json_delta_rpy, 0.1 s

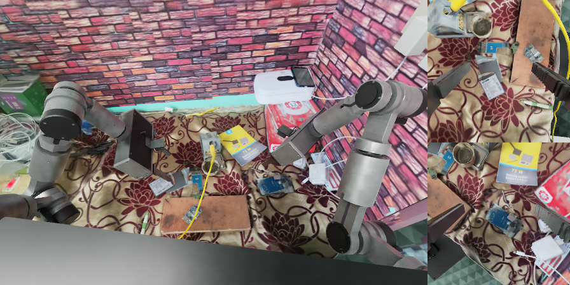R 517 -135 182, 24 28 -93, 77 -63 0, 92. L 448 183 167, 12 -40 -91, -96 -28 -1, 83. Base. Head 7 52. Camera 145 7 687, 61 8 -79, 12 -99 0

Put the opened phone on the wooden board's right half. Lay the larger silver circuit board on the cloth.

{"right": {"position": {"x": -1.8, "y": -5.1, "z": -12.2}, "rotation": {"roll": -2.3, "pitch": 1.6, "yaw": 7.3}}, "left": {"position": {"x": -12.3, "y": -10.4, "z": -11.5}, "rotation": {"roll": -1.8, "pitch": -0.1, "yaw": -8.2}, "grip": 0.88}}
